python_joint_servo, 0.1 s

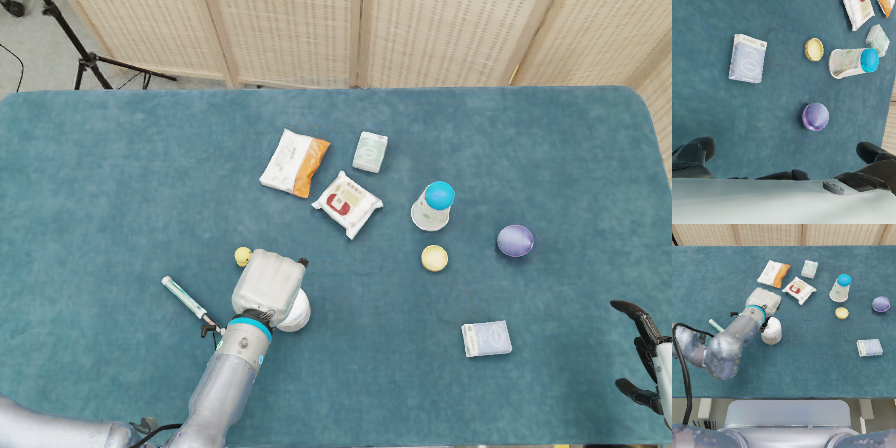R joints 2 -66 2 -89 -93 93 1, 310 -382 215, 46 40 -79, 79 23 57, 102, tips -19 75 129, -32 165 125, -32 79 85, -47 75 75, -63 69 70. L joints -55 -101 -32 -110 12 79 91, 392 64 109, 0 0 -100, 88 -48 0, 84, tips 5 79 129, 21 150 138, 27 74 102, 42 71 88, 56 65 74. Camera 219 -23 846, 37 1 -93, 1 -100 0
right.servo_j([0.034, -1.160, 0.029, -1.557, -1.623, 1.630, 0.020])
right.gripper.move(0.102)
right.move_thumb(-0.019, 0.075, 0.129)
right.move_index(-0.032, 0.165, 0.125)
right.move_middle(-0.032, 0.079, 0.085)
right.move_ring(-0.047, 0.075, 0.075)
right.move_little(-0.063, 0.069, 0.070)
left.servo_j([-0.956, -1.760, -0.552, -1.924, 0.209, 1.374, 1.581])
left.gripper.move(0.084)
left.move_thumb(0.005, 0.079, 0.129)
left.move_index(0.021, 0.150, 0.138)
left.move_middle(0.027, 0.074, 0.102)
left.move_ring(0.042, 0.071, 0.088)
left.move_little(0.056, 0.065, 0.074)

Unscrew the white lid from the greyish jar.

left.servo_j([-0.959, -1.767, -0.554, -1.926, 0.209, 1.385, 1.582])
left.gripper.move(0.090)
left.move_thumb(0.005, 0.079, 0.128)
